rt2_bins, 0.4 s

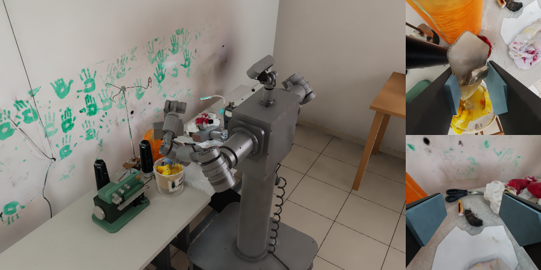R 526 -196 128, 90 -22 -37, -24 -97 -1, 67. L 510 64 208, 20 -18 -96, -65 -76 1, 27. Camera -546 1206 1314, 49 -67 -56, -81 -59 0

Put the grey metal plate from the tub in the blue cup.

0 128 128 128 128 128 128 46 146 101 71 113 110 132 209
